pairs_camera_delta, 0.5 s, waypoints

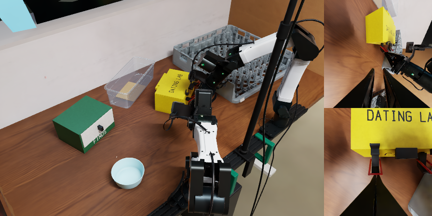R 167 -54 1242, -43 53 73, 36 -64 68, 0. L 128 10 1091, -2 -17 99, 18 -97 -16, 17. Camera 881, 0 -75 -66

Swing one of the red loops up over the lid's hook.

R: position x=-39 y=-20 z=+0 rotation rx=-6.3 ry=+7.8 rz=-8.6 | L: position x=+0 y=+0 z=+0 rotation rx=+0.0 ry=+0.0 rz=-0.1 grip=+1
